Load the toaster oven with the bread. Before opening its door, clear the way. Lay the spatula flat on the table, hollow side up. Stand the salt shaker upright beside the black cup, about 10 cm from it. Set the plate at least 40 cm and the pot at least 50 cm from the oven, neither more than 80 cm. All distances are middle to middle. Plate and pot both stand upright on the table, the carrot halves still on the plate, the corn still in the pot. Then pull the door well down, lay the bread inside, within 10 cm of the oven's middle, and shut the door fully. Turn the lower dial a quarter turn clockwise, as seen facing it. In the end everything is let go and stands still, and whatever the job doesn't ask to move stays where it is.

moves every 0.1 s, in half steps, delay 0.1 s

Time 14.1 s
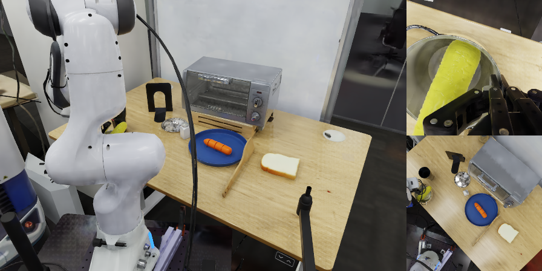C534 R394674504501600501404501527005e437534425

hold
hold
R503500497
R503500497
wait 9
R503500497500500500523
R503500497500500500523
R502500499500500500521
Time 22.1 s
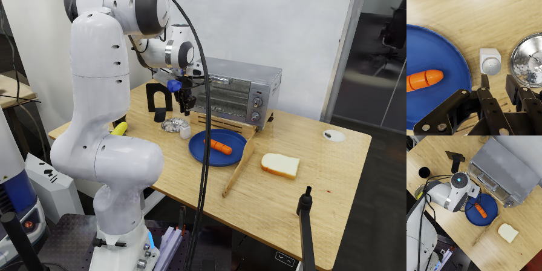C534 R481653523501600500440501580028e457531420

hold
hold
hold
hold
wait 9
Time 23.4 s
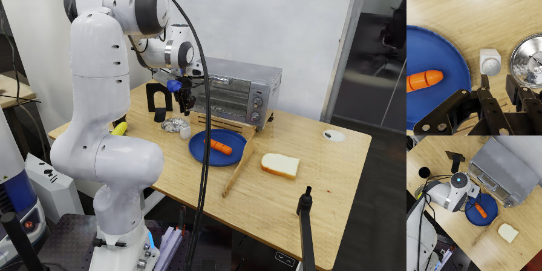C534 R481653523501600500440501580028e457531420

hold
hold
hold
hold
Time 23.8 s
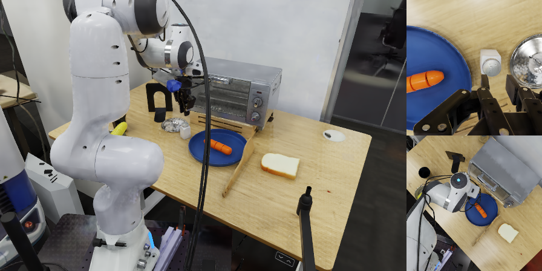C534 R481653522501600500440501580028e456531420

hold
R501508502500502500521
R501518502500502500521
R501542504500504500518
R502564507500504500509
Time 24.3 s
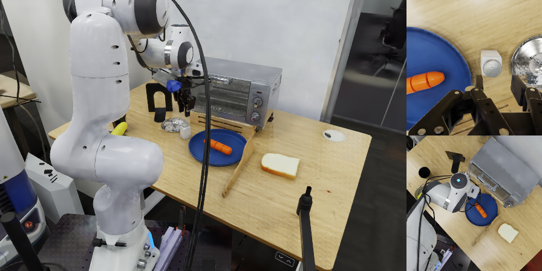C534 R481654522501600500440501580046e457531420

R503560511
R503566513
R504562516
R504558516
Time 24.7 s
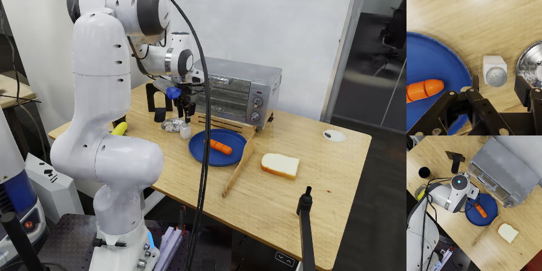C534 R480661521501600499441501581050e457533423

R504552516
R505538514
R505534514
R505530514
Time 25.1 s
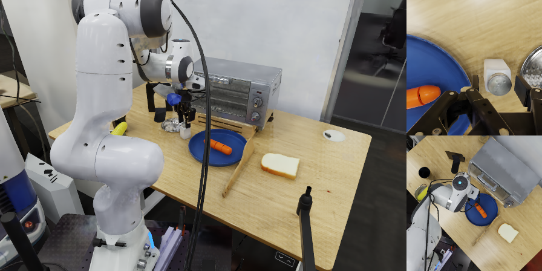C534 R481667521501600499441502581050e458535426

R505530514
R505532514
R505530514
R505530514
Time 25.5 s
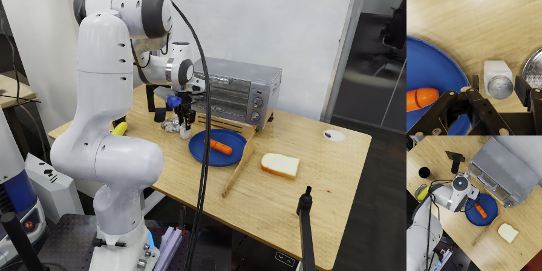C534 R481669521501600499441501581050e458536428

R505528514
R505522514
R503518513
R503514513
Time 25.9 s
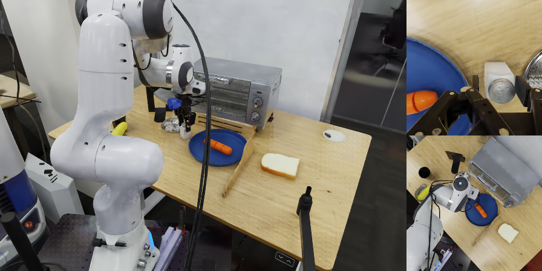C534 R481671521501600499441502581050e458536429

R505514514
R503514513
R503512511
R504510509
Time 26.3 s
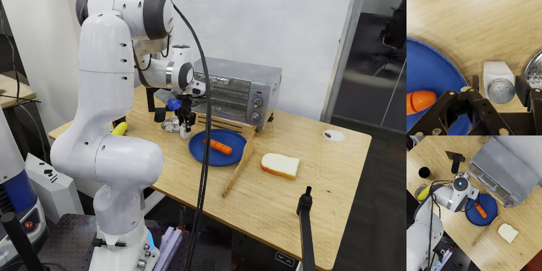C534 R481672522501600500441501581050e458537429

R502504507
R502500507
R503498505
R501496502
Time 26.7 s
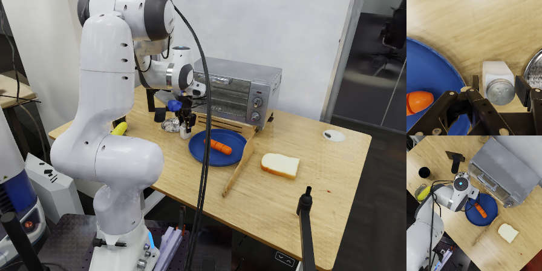C534 R481673523501600500442501581050e458538430

hold
hold
hold
hold
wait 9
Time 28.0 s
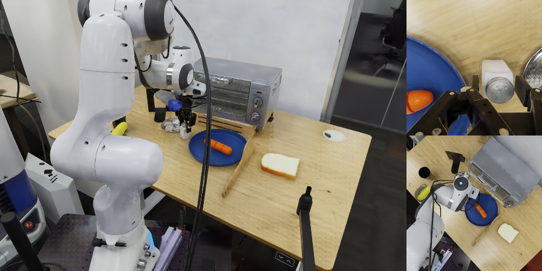C534 R481673523501600500442501581050e458538431

R500498500500500500460
R500498500500500500460
R500498500500500500460
R500498500500500500464
